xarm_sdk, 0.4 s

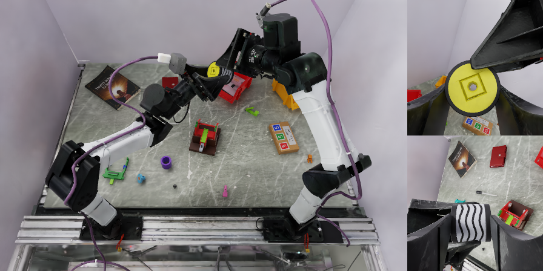R 361 -56 418, 72 52 -45, 25 -80 -54, 53. L 350 -35 390, 56 -72 41, -83 -47 29, 55. Camera -200 28 953, 52 -3 -85, 0 -100 3
right.set_servo_cartesian([361.0, -56.4, 417.8, -129.6, -45.3, -23.7])
right.set_gripper_position(494)
left.set_servo_cartesian([350.3, -34.6, 390.2, 35.6, -59.9, 88.0])
left.set_gripper_position(514)

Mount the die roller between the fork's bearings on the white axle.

right.set_servo_cartesian([358.4, -56.7, 419.7, -129.1, -45.3, -23.5])
right.set_gripper_position(110)
left.set_servo_cartesian([350.3, -34.6, 390.0, 35.6, -60.0, 87.9])
left.set_gripper_position(676)
